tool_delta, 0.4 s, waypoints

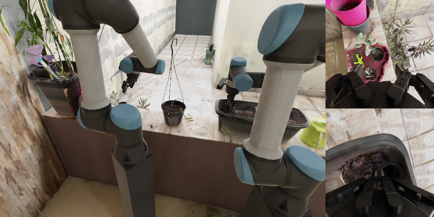R 399 569 896, 7 99 12, 54 -14 83, 5. L -228 521 1034, -38 91 19, 43 0 90, 75. Camera 712, 0 55 84, 100 0 0

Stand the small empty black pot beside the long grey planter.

R602472373497503493496 L500500500500500500501
